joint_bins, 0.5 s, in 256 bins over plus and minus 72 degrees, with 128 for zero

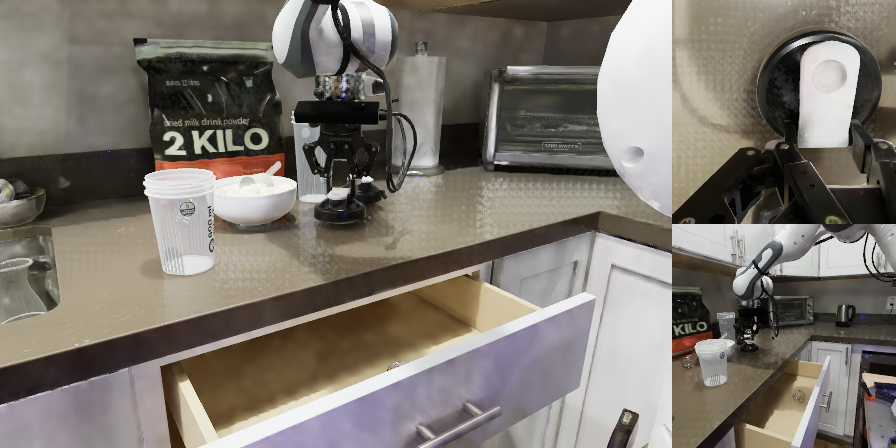R joints -11 32 -2 -96 -2 134 30, 685 -163 54, 8 -7 -99, 64 77 0, 42. Camera -47 286 268, 82 -49 -31, -51 -86 0

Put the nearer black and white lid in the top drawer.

121 108 130 100 130 136 107 5
